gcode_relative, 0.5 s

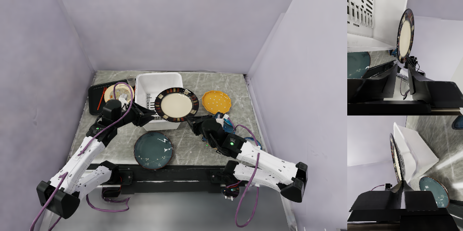R 228 -84 249, 87 32 -38, -32 -21 -92, 5. L 233 95 277, 60 -71 -37, 24 -28 93, 33. Camera -174 17 959, 51 -3 -86, -1 -100 3

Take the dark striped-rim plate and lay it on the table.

T1 G91 G1 X0.6 Y0.2 Z-0.4 A-0.1 B-0.2 C0.0 S0.0
T2 G91 G1 X0.6 Y-0.1 Z0.3 A0.0 B0.0 C0.0 S31.7
